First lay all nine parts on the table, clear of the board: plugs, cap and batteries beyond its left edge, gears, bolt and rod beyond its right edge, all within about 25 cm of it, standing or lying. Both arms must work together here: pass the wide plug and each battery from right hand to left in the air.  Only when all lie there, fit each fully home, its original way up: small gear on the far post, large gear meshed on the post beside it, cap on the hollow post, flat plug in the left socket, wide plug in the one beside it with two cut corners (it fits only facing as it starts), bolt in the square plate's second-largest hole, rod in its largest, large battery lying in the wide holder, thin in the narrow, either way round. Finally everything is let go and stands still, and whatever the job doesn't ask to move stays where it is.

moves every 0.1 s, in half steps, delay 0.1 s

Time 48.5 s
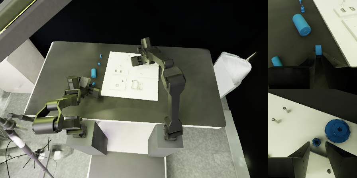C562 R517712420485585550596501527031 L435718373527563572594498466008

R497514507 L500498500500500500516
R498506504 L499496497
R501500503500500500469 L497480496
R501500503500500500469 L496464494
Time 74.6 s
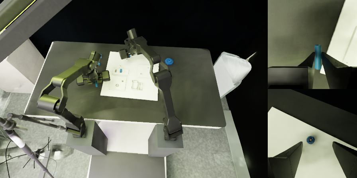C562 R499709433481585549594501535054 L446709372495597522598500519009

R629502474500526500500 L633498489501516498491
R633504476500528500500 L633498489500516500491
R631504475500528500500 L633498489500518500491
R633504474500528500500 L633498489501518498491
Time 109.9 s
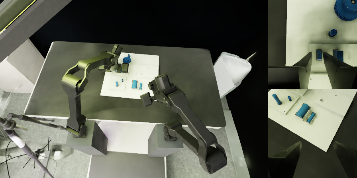C562 R528693348475581552591501542060 L470717401503592539600500492021

L499474497
L483454490507506499539
L466442482512512497539
L442442473522522495525
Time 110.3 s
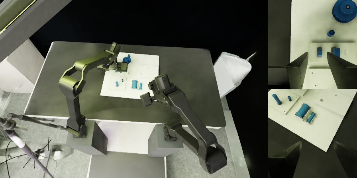C562 R528693348475581552591501542060 L468711400504591541600500490046

L428444471531528495500
L440460477526522497500
L460474486518514499500
L484488492507506499500
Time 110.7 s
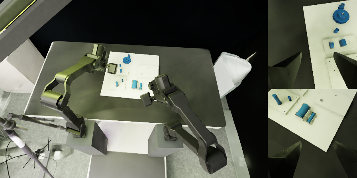C562 R528693348475581552591501542060 L456701396515583554597499475061

L495496497
hold
hold
hold
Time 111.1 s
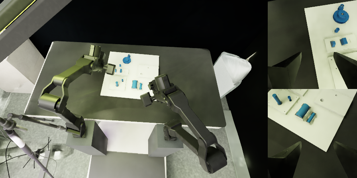C562 R528693348475581552591501542060 L454700395516581556596500473061

hold
hold
hold
hold
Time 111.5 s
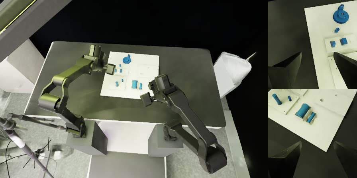C562 R528693348475581552591501542060 L454700395516581556596500473061

hold
hold
hold
hold
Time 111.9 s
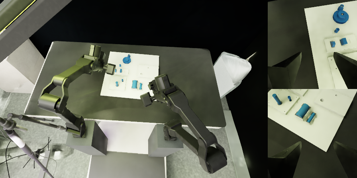C562 R528693348475581552591501542060 L454700395516581556596500473061

hold
hold
hold
hold
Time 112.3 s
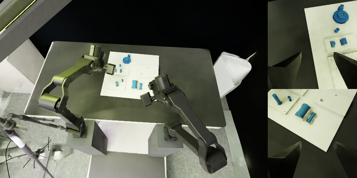C562 R528693348475581552591501542060 L454700395516581556596500473061

done
